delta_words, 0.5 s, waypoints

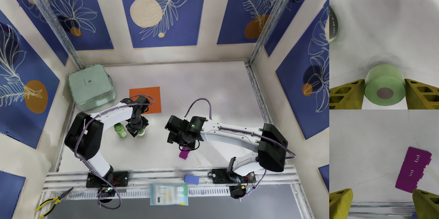R 38 836 306, -20 97 14, 95 23 -23, 71. L -171 900 401, 1 100 0, 70 -1 71, 45. Camera 925, -3 86 51, 100 4 0

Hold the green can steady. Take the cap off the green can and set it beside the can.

R right 31 down 6 near 19 tipnear 8 cw 9 tipright 9 close 1 L left 1 down 13 near 4 tipnear 1 cw 1 tipleft 1 close 45
